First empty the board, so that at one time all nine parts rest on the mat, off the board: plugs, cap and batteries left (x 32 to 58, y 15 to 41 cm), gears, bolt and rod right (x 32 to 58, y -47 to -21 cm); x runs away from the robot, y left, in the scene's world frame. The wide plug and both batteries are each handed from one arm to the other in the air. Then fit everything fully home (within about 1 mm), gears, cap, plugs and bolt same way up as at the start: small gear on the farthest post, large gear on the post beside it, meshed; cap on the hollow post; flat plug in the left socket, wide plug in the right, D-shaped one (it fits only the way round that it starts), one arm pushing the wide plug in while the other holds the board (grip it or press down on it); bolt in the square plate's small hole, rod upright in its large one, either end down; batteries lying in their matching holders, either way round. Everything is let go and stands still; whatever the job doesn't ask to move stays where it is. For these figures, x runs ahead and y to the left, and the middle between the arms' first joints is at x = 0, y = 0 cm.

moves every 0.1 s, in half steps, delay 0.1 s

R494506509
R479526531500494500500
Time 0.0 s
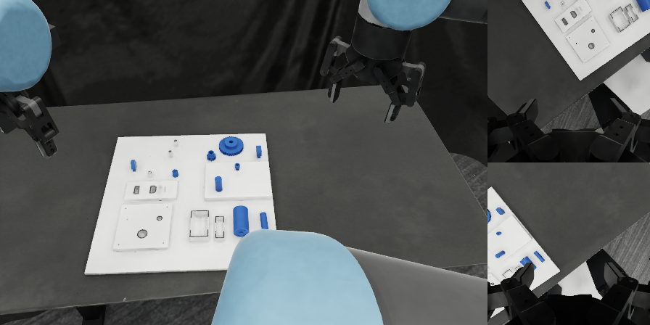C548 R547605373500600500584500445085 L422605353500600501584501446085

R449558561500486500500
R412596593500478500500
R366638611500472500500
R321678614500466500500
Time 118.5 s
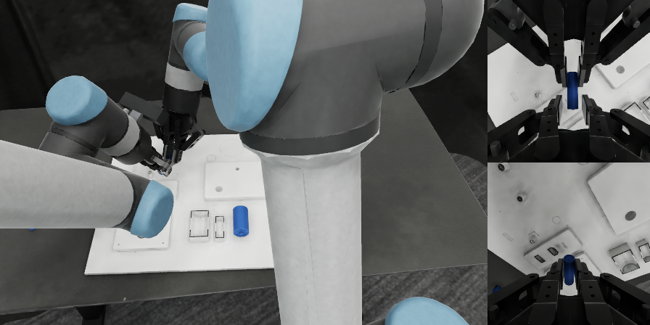C548 R461658396478591465585500447013 L457658389524590536584499446025

L502498502
L502498502500500500487
L502498502500500500487
L500498502500500500487
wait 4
R498500500498500500531
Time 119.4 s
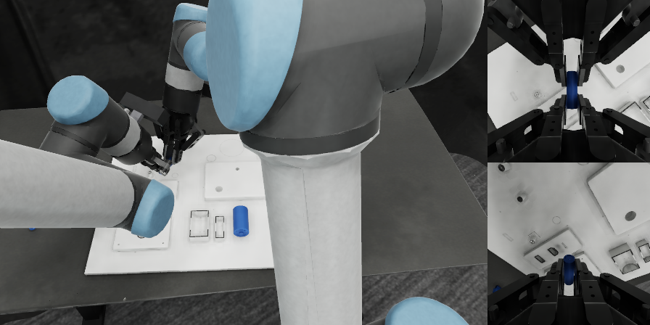C548 R461658396478591465584500447013 L457659389524590536584499446013

R498500500498500500531
R498500500500500500531
R498500500500500502531
R498500500500500502527
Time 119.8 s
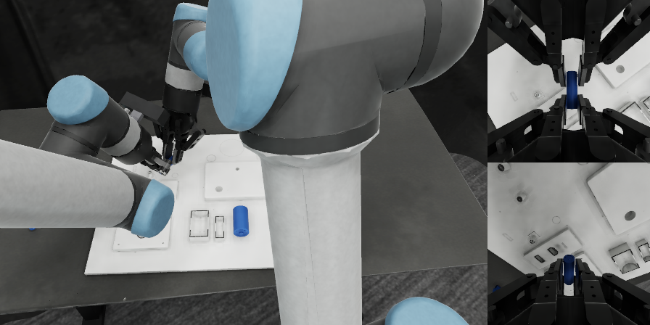C548 R461658396478591465584500446024 L457658389524590536584499446013

R498502500500500500512
R500502500
hold
hold
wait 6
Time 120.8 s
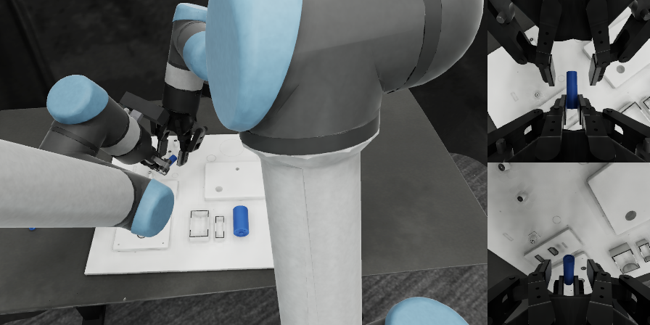C548 R461658396478591465584500446044 L457658390524590536584499446013

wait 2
R503482507
R511452520
R516436525
R514440525
R511454518
R506470511
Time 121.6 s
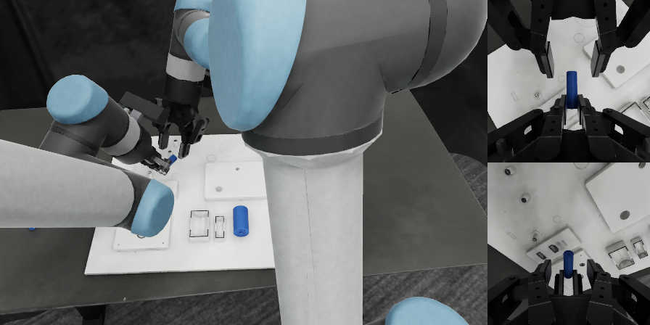C548 R462653398478591464584499446044 L457658390524590536584499446013

R505480509
R503486507
R503488505
R501490504
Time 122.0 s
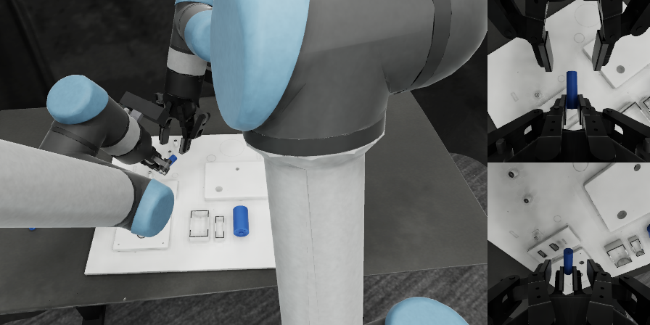C548 R463651399478591464584499446044 L457658390524590536584499446013

R502494502
hold
hold
hold
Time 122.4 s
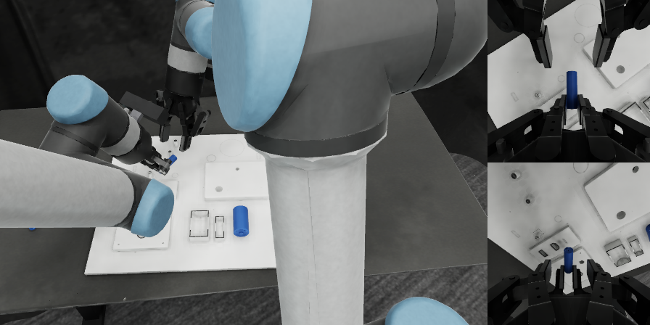C548 R463650399478591465584500446044 L457658390524590536584499446013

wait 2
L479508505500494500490
L425528512500484500490
L347554515500468502490
L274582507498454502490
L301574501498460502490
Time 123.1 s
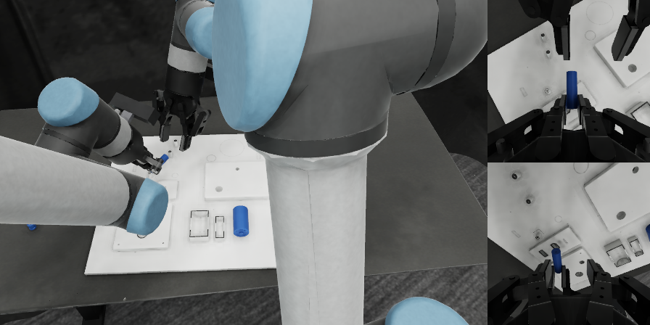C548 R463650399478591465584500446044 L449660391522590538587499451013

L276584483496454501490
L280582468496454501490
L308572462496460501490
L360554466498470502490
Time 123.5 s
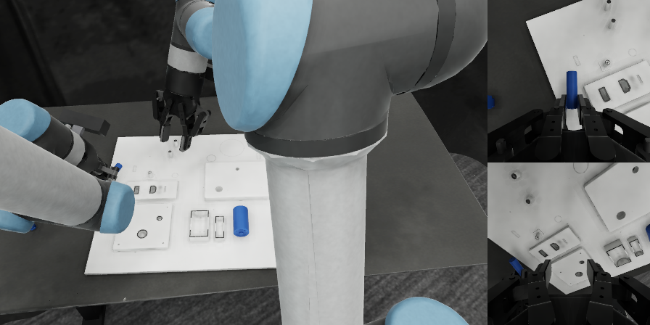C548 R463650399478591465584500446044 L423669391514590540595500469013

L411536473498482500490
L452524482498490500490
L478516488
L489512492
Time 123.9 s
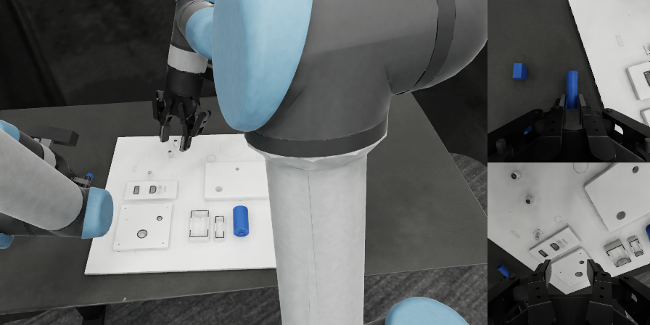C548 R463650399478591465584500446044 L410674388510591541598500478013

L495510493
L497508493
L499504496
hold
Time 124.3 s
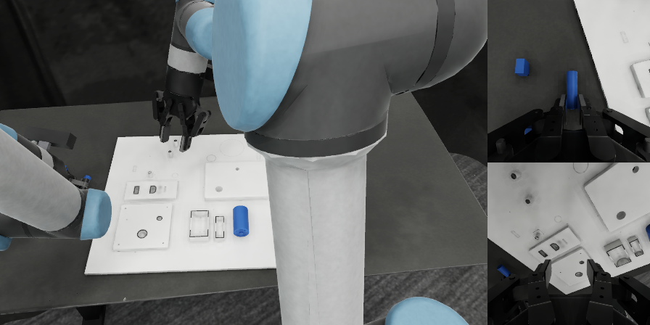C548 R463650399478591465584500446044 L409675388509591541598499479013

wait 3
L502506500
L502512500
L500512500
L502514500
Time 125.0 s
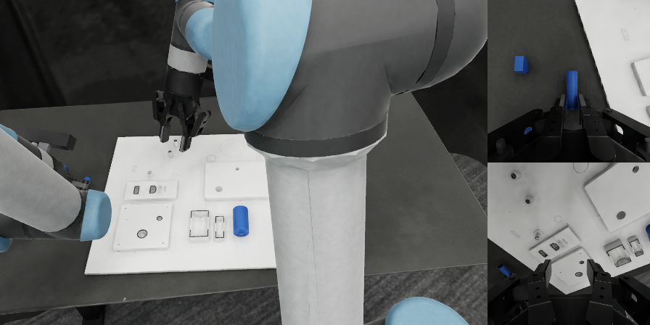C548 R463650399478591465584500446044 L408676387509591540598499479013

L502516502
L502514502
L502512502
L502510502
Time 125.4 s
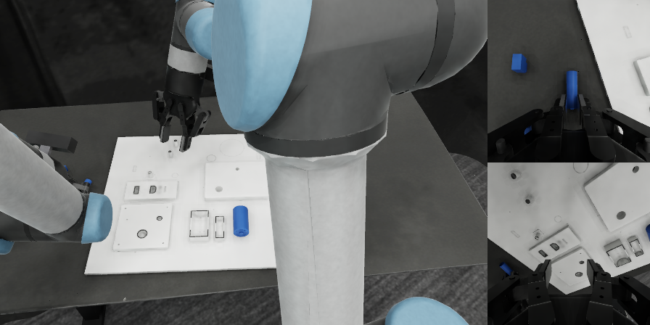C548 R463650399478591465584500446044 L408678387509591540598499479013

L500506500
L500504500
hold
hold
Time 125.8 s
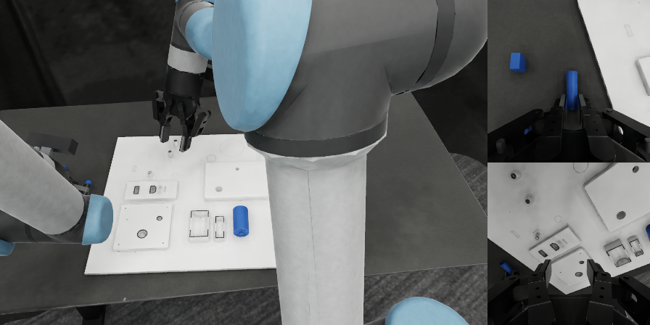C548 R463650399478591465584500446044 L408679387509591540598499479013

hold
L502500502500500500515
L502500502500500500515
L502500500500500500515
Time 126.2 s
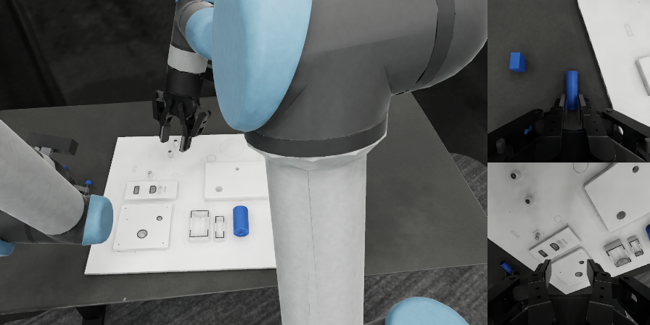C548 R463650399478591465584500446044 L408679387509591541598499479013

L500500500500500500515
L500500500500500500507
hold
hold
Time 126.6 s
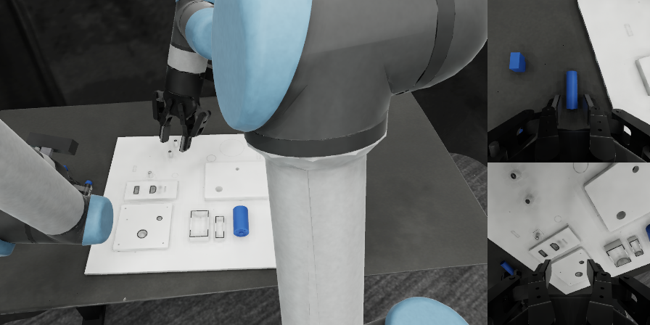C548 R463650399478591465584500446044 L409679387509591540598499479028

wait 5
L500488500
L500476500
L500464500
L500466502
L499470504
L501476504
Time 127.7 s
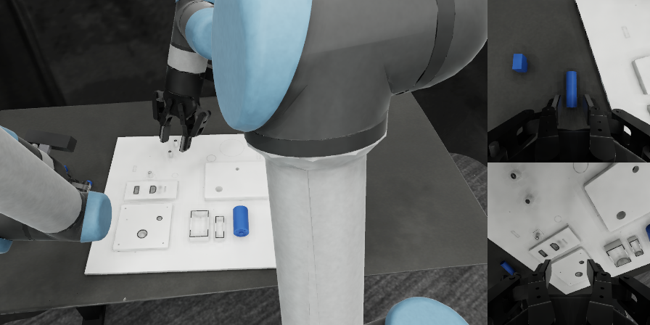C548 R463650399478591465584500446044 L409676387509591540598499479028

L501480504502500500516
L501482504502500500516
L499486504502500500516
L499490504502500500515
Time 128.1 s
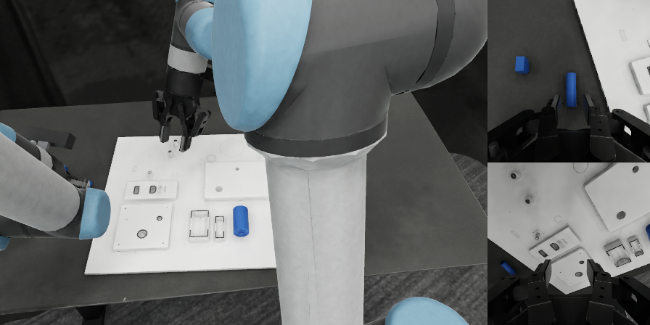C548 R463650399478591465584500446044 L409674387509591540598499479036

L499492504
L499494504
L499494504
L499494504
L499496504
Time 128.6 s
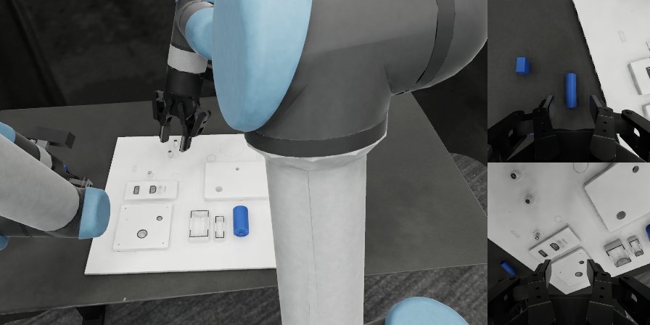C548 R463650399478591465584500446044 L409674387509591540598499479044

L500496502
hold
hold
hold
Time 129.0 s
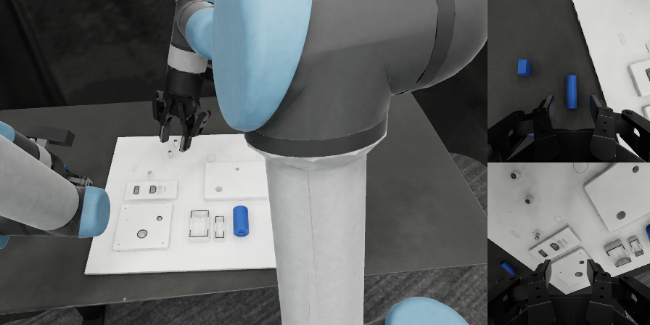C548 R463650399478591465584500447044 L409673387509591541598499479044

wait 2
R509504495500496500500
R529516483502486500500
R563532462502472498500
R600550436504454499500
R630564412504438499500
R652572391502426498500
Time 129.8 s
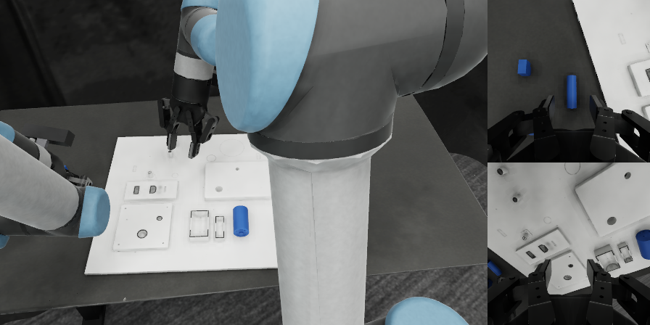C548 R469653395482591464590500456044 L409673387509591541598499479044

R660574379500422500500
R655570376496422499500
R636560387494432501500
R606544410494446501500
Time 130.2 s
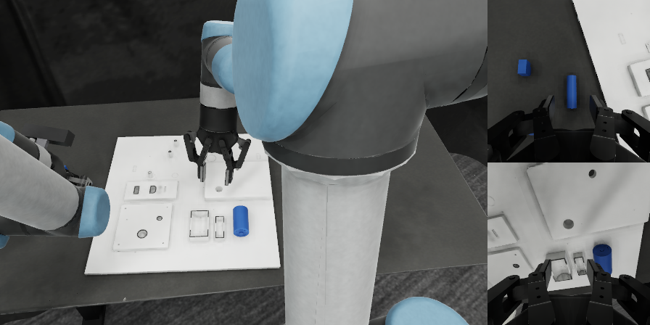C548 R487662382494592460599500485044 L409673387509591541598499479044

R571528439496464501500
R543516463498480500500
R524508480500490500500
R512504490
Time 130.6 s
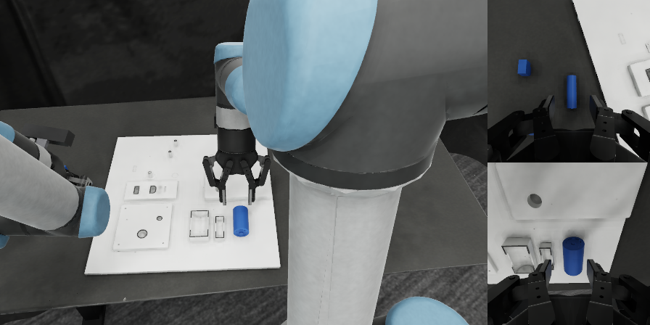C548 R497666373501591458600500503044 L409673387509591541598499479044

R507502495
R505500497
hold
hold
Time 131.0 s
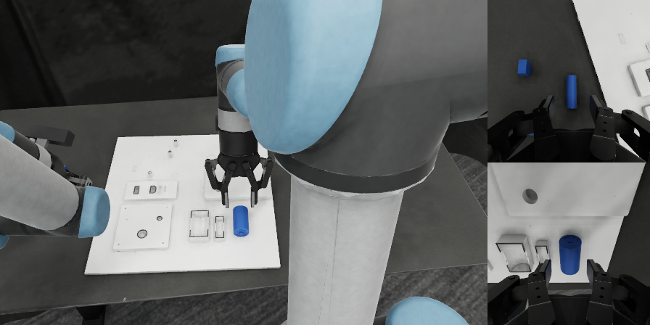C548 R498667372502591458600500505044 L409673387509591541598499479044

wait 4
R500522502
R500558502
R500578500
R500570498
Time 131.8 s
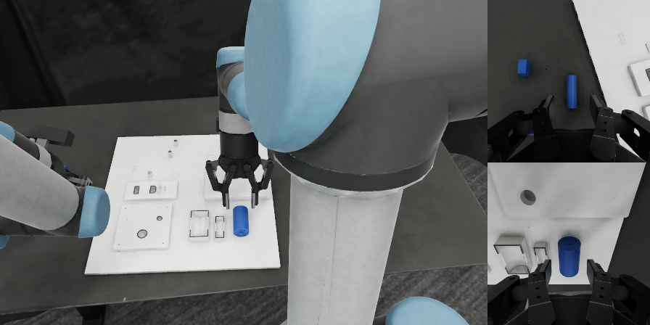C548 R499669372502591459600500505044 L409673387509591541598499479044

R500550498
R500530498
R500516498
R500510498
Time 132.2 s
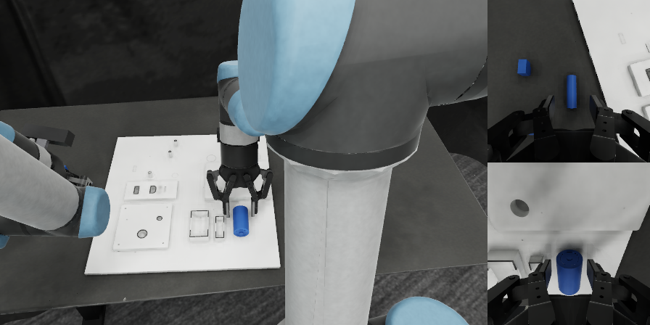C548 R499675372502591459600500505044 L409673387509591541598499479044

R500506498
R500504498
hold
hold
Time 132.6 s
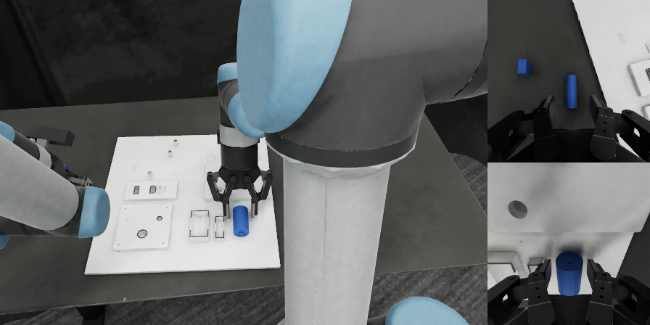C548 R499676372502591458600500505044 L409673387509591541598499479044

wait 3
R500500500500500500491
R500500500500500500491
R500500500500500500460
R500500500500500500460
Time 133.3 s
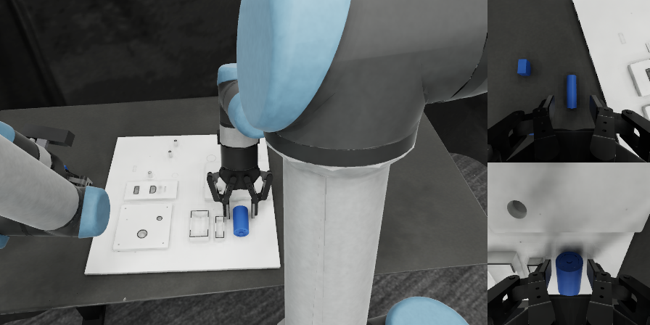C548 R499676372502591458600500505041 L409673387509591541598499479044

R500500500500500500461
R500500500500500500465
R500500500500500500469
R500500500500500500469
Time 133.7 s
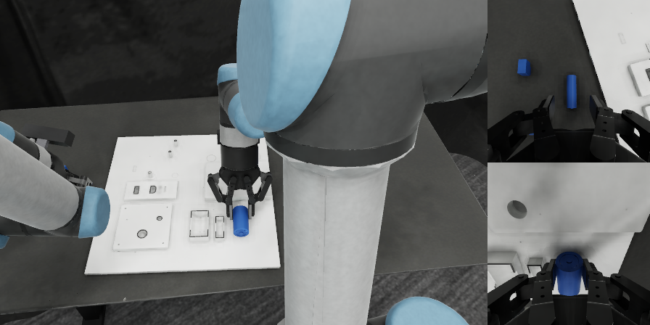C548 R499676372502591458600500505030 L409673387509591541598499479044

R500500500500500500469
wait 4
R500488500
R500476500
R500464500
R500460502
R500466502
R499476504
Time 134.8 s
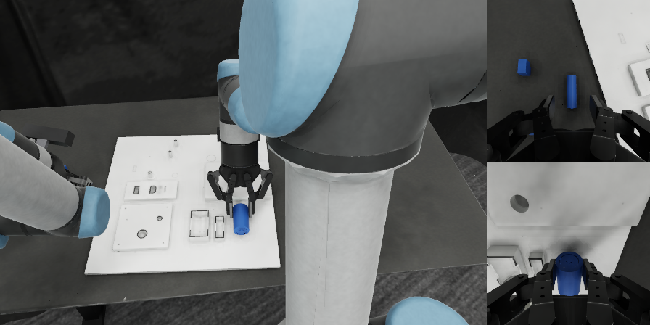C548 R499673372502591458600500505030 L409673387509591541598499479044

R499484504
R499490504
R499492504
R499494504
